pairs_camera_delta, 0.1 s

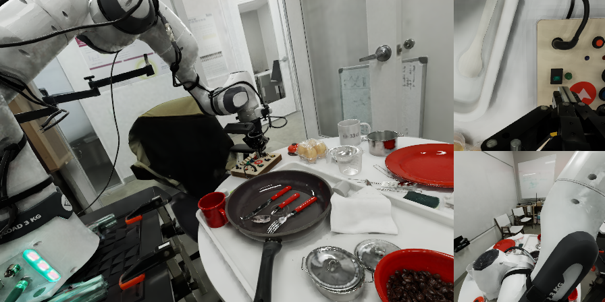R 138 18 930, 28 88 38, -69 -9 72, 0. Camera 450, -28 -90 -34

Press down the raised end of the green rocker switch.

position x=+10 y=+8 z=+9 rotation rx=-0.4 ry=+0.7 rz=-1.5 grip=+1
